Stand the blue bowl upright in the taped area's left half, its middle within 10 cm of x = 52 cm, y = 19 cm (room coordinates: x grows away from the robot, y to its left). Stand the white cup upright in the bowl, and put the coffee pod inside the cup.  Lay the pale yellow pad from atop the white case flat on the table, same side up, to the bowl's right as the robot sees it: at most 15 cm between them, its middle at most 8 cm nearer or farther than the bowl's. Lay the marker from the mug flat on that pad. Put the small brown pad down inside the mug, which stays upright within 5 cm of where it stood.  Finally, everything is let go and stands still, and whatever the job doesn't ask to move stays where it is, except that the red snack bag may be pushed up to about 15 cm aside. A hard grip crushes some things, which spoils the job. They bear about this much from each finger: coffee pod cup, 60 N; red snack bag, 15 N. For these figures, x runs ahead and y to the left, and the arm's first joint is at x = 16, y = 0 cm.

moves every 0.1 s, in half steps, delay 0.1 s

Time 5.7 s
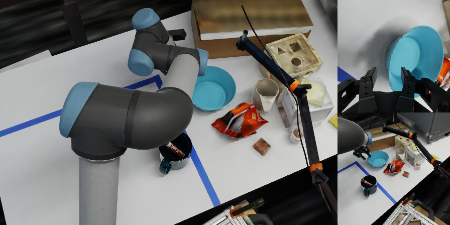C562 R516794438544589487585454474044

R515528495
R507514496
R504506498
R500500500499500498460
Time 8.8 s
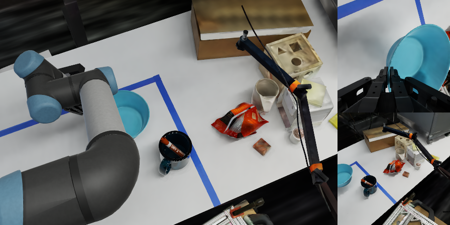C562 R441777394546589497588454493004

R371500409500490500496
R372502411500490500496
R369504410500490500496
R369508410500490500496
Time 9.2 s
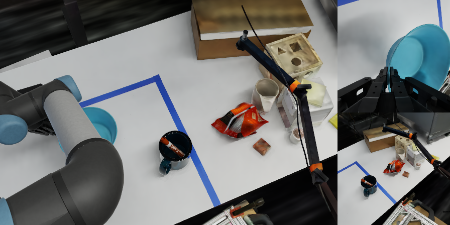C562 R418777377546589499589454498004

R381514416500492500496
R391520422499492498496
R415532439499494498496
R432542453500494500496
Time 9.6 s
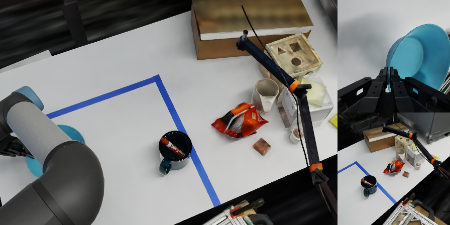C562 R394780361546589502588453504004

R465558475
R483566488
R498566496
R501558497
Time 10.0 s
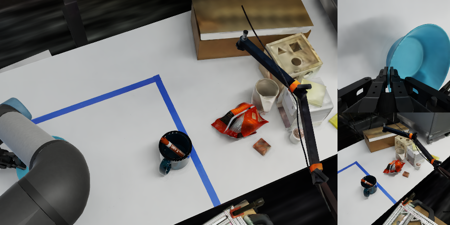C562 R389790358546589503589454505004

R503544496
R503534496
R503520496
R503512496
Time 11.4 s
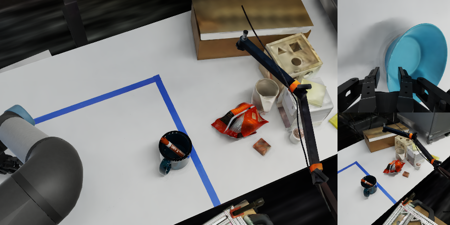C562 R390796357547588503588453505034

R486438503
R492434506501502502500
R524442517508504503500
R553452527512506503500
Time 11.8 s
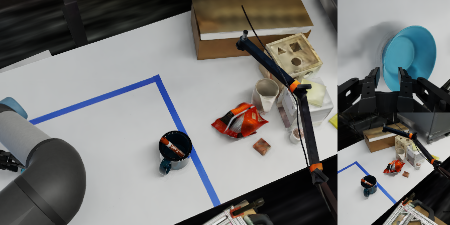C562 R388786358547588503588453504034

R599466543518508505500
R624472553520510504500
R646480558524510504500
R649484559523510502500
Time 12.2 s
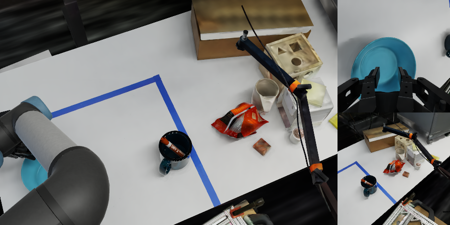C562 R406781365545589510589455495034

R653488559523510502500
R653490559521512503500
R654492556523512502500
R653492554523512502500
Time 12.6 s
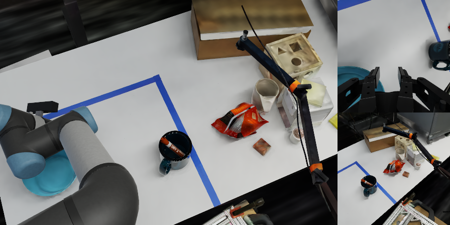C562 R437779378545587521589459481034

R653492554522512500500
R655492553521512501500
R654492552521512501500
R655492549521512503500
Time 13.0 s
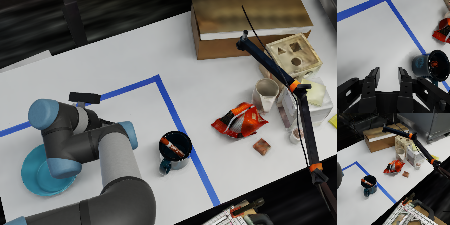C562 R465778388546583530587463469034

R655492549521510503500
R655492549521510503500
R655494549523510502500
R654494547523512502500
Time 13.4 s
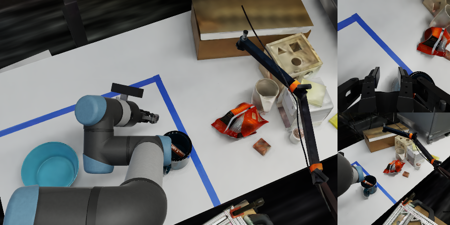C562 R490776396547580537586469459034

R654494547524510504500
R653494545522510505500
R653496545525508506500
R654496547525508506500
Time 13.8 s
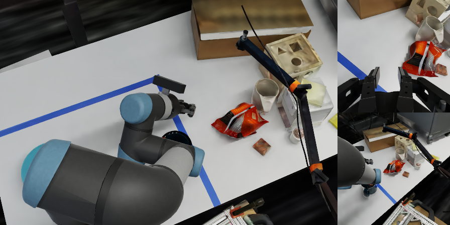C562 R521775406548574547583479448034

R655494549527506505500
R655494549527506505500
R645498547525506506500
R636500545523506506500
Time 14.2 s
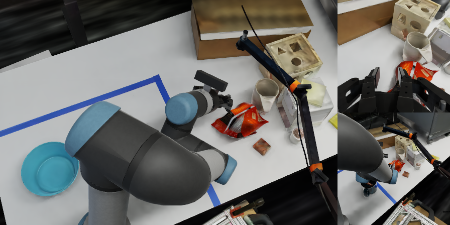C562 R546774414548568556582490443034

R611506541518504505500
R592510538515502504500
R559516529510502502500
R540516523
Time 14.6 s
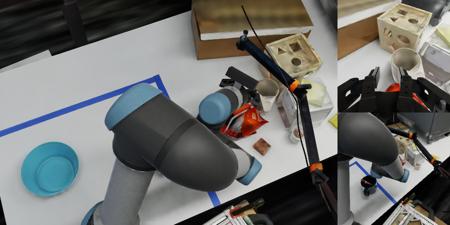C562 R565776422547563562580499441034

R518510514
R510502506
hold
hold
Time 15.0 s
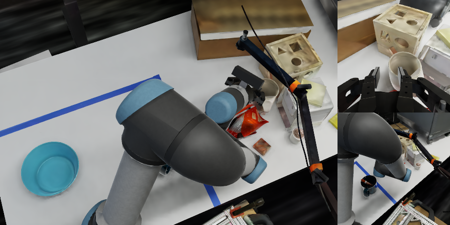C562 R569777424547562563580500440034

hold
R511512513
R519526524
R525536532
R522534532
R519526524
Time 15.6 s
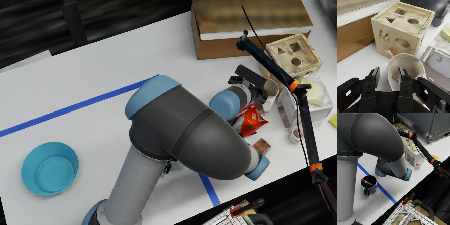C562 R572782428547562563580500440034

R514520520
R507510510
R503506505
R498500501500500500466
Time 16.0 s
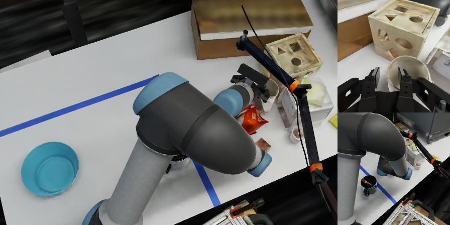C562 R574785431547562563580500440034

R498500501500500500466
R498498501500500500468
R498498501500500500484
R498498501500500500492
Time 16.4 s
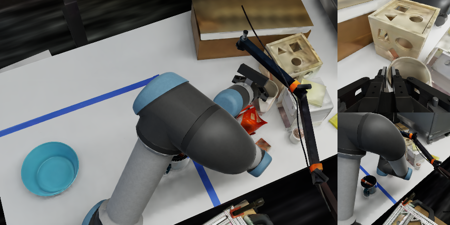C562 R574785431547562563580500440008

R500498500500500500492
R500498500500500500492
hold
R487484504502498499492
R471470510503496496492
R447458515503494496492
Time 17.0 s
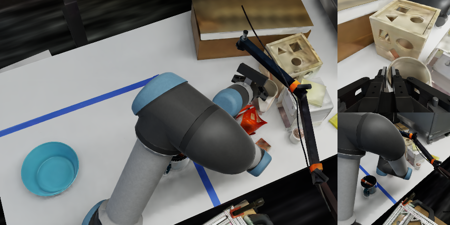C562 R573784432547561564580500440008

R431456518503492496492
R414452515504490498492
R404452513502488499492
R381450502500488500492
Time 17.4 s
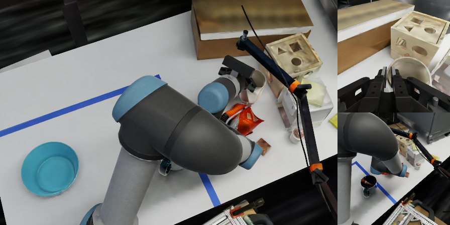C562 R560775435545559567583500445008

R364450495498486501492
R349456478496484502492
R348462467495482504492
R349472451496482502492
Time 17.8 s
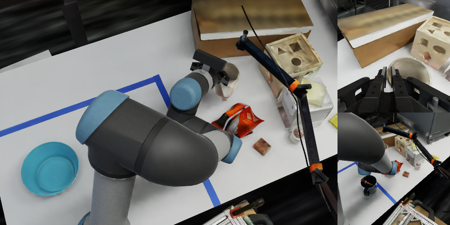C562 R532766433536561571589500454008

R352480443498482501492
R356488432498482501492
R357492430498482501492
R359494426500482500492
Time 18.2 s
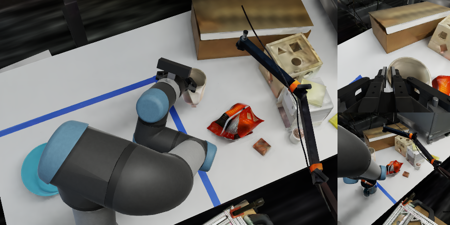C562 R508762423529561574593500464008

R359496424500482500492
R361494421500480500492
R361494421500480500492
R362496418500480500492
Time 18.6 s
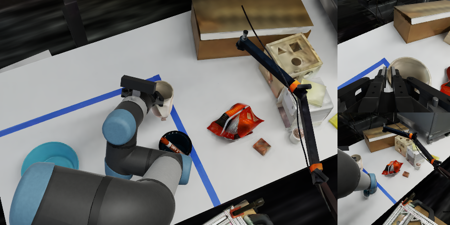C562 R479761408518561577597500477008

R362498418500480500492
R365498415500478500492
R365496415500478500492
R366496412498478501492
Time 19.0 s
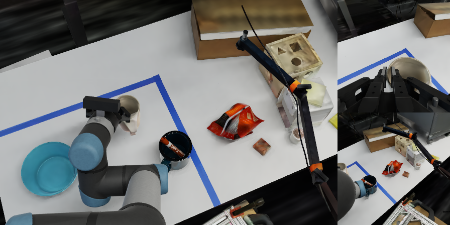C562 R454760393507561579600500490008

R366498412497478499492
R368500411499478498492
R368500411500478500492
R370498412500476500492
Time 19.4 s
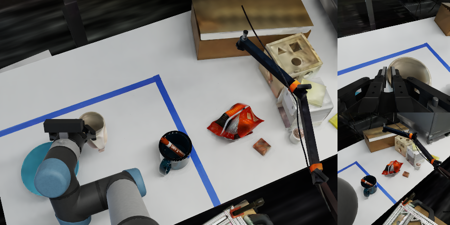C562 R429759376497561579600500504008

R370500412500476500492
R384506421500478500492
R394510429500482500492
R424524448500486500492
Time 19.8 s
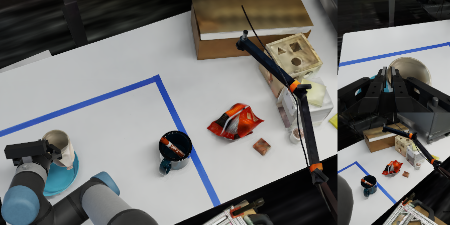C562 R407759362485561578598500519008

R440536460499490498492
R471556481
R487564491
R500572500
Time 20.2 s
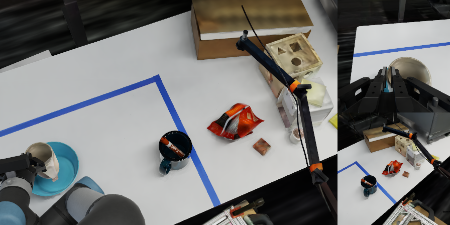C562 R400768357482561577597500523008

R502572499
R502566499
R504556498
R504542498
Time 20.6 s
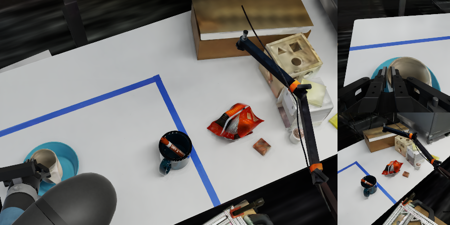C562 R399779357482561577597500523008

R504534498
R502520499
R502510499
R504502498500500500522
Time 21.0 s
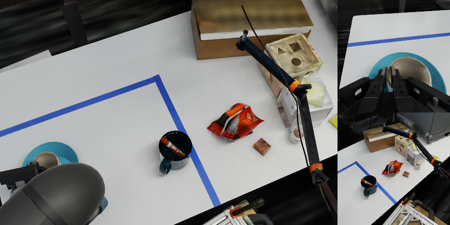C562 R399783357482561577597500523008

R504502498500500500522
R502502499500500500522
R502504499500500500511
hold
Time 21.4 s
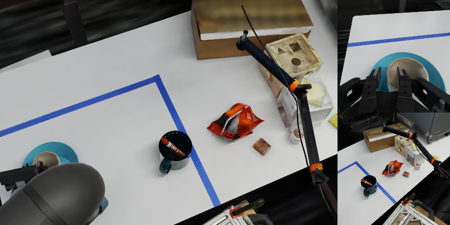C562 R400783357482561577597500523030

hold
hold
hold
R505482487
R507464474
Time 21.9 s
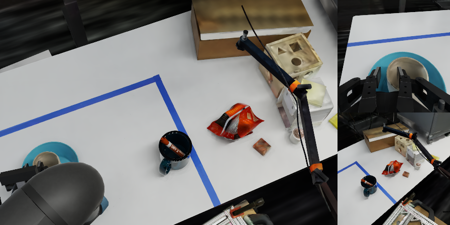C562 R400782356482561577597500523030

R517448467497502499500
R524448468
R556456486493506495500
R581468503490510494500
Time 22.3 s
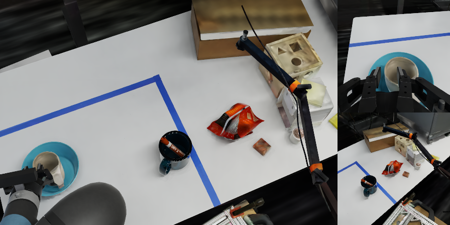C562 R405774351484563576598499522030

R620482528485518487500
R638492537484520486500
R654498547483522484508
R653500545483522484508
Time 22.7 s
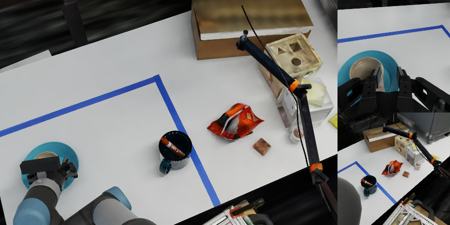C562 R429772357498571570599492510031

R656500546483524484510
R655500544483524484500
R658500541484524486506
R656500537486522485500
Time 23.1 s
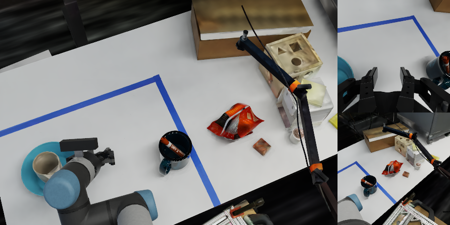C562 R457772365516578561598482497042

R658502532487522486507
R659504529489522487500
R661506524493520490506
R659506520496518491500
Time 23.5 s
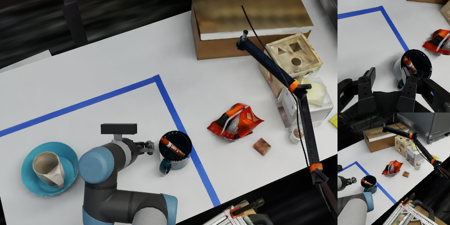C562 R487772371531580552595474485049

R660510513499518494506
R660514509502518495500
R661518502505516496507
R660520500507514496500
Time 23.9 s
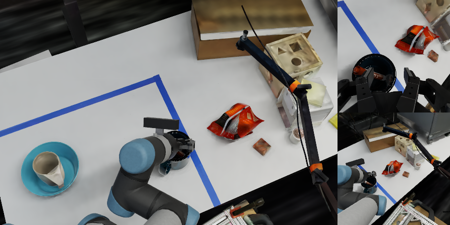C562 R516775373539578548592470474055

R658526496510514497506
R656532495513512498500
R654542496515512499500
R653546499518510500500
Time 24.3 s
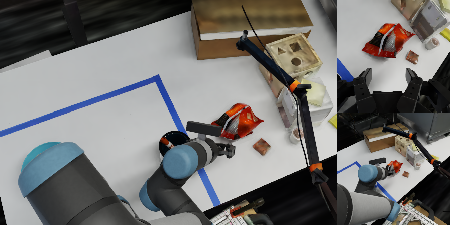C562 R542779372544575550589471466061

R652550506520510504500
R652550510521508503500
R650538520521508506500
R646526526518506505500
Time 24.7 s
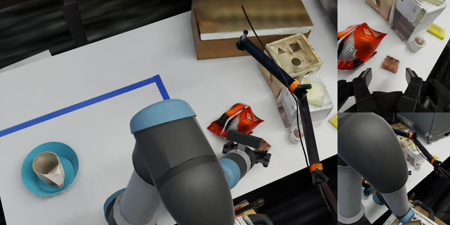C562 R569788374545569556587478457061

R627504532514504506500
R609498531509504505500
R588492530506504504500
R580496532504502505500
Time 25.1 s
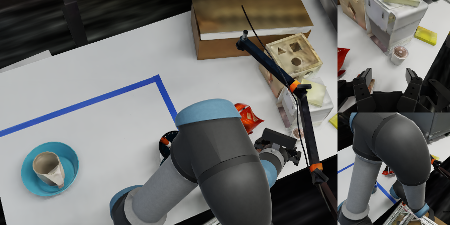C562 R592790379545566561587485453061

R556504528
R539510525
R516510514
R508502507
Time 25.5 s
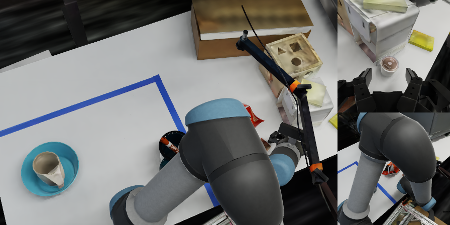C562 R601791384544566561587487452061

hold
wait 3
R510508515
R518520527502498499500
R521530534
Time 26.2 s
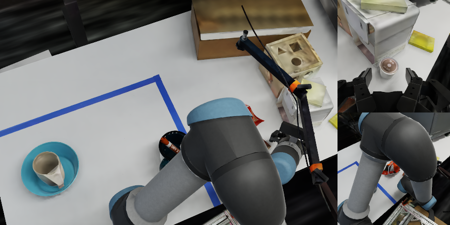C562 R603793386544566562587487452061

R520532532
R515526526
R514522520
R507510510
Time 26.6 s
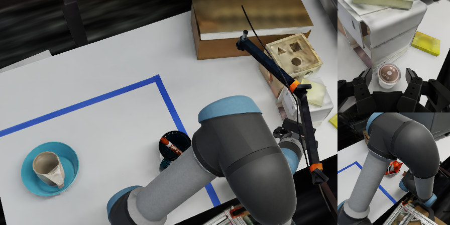C562 R606797391543565562587487453061

R503506505
R498500501500500500460
R500500500500500500460
R500500500500500500460
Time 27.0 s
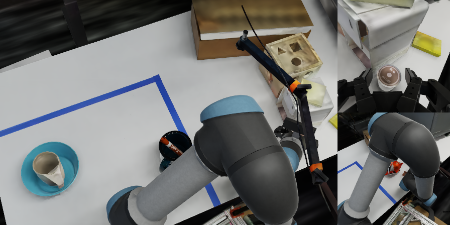C562 R607798392543565562587487453051

R500498500500500500460
R500498500500500500463
R500500500500500500463
R500500500500500500463
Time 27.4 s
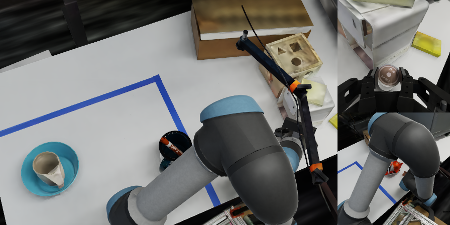C562 R607798392543565562587487453037

hold
R485492496497498495490
R472482493496498491490
R438472483490498480490
R417466476487498473490
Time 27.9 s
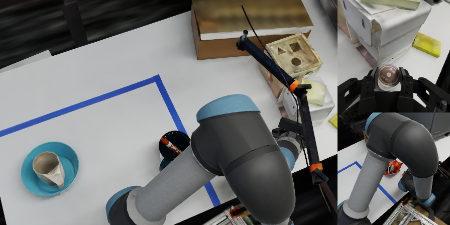C562 R602795390546564561587481454037

R385454465482496469490
R375442463481496469490
R364434462481496474490
R364432464482496477490
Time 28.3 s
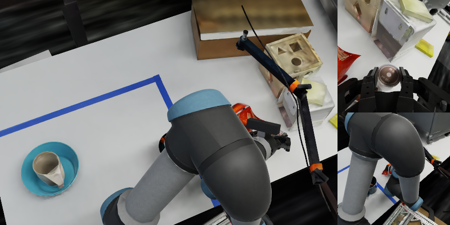C562 R580786384557561555582460459037

R360438468486494485490
R356442474486494489490
R351452482488492495490
R348456485490492498490
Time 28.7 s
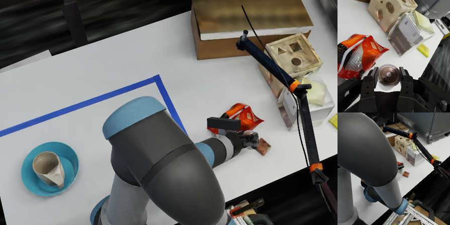C562 R554775379560562551580450467037

R347466488492490502490
R345468489494490505490
R346472490495490507490
R344472490498490510490
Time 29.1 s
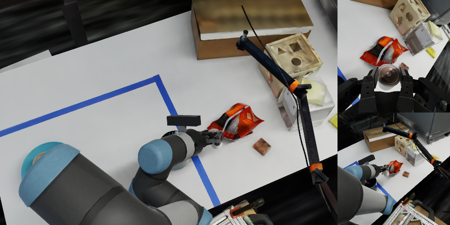C562 R526769377555565552583451474037

R344476490501488511490
R343476488502486513490
R344480487503486514490
R345480484505486515490
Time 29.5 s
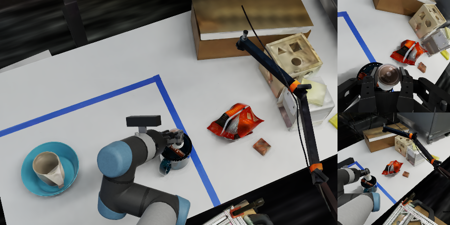C562 R501766375547569555588457480037

R345484482507484519490
R344484481508484521490
R345486478507484523490
R344488476509484522490
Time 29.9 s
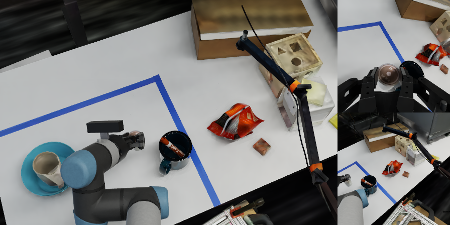C562 R468763371530572563595470488037

R345490475507482523490
R343492474507482523490
R345492473507484523490
R344494472507484523490
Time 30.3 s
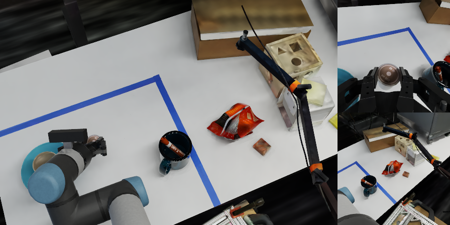C562 R440761366512572569599485498037

R355496473505484520490
R364500473504486518490
R392512479505490515490
R412522483504492513490
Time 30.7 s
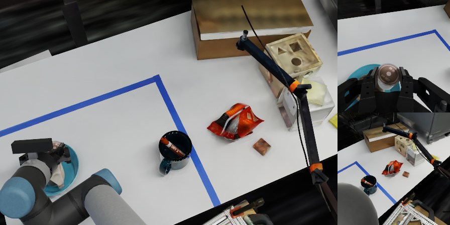C562 R415761361498570571600497507037

R449530491504494507490
R471530494
R493520499
R496510497
